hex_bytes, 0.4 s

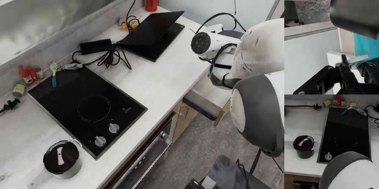R 383 632 707, 59 61 54, -49 79 -36, 22. Camera 767, 0 80 60, 100 0 0

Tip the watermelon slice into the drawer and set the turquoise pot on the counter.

77D86E87F9B791E4D7FFE
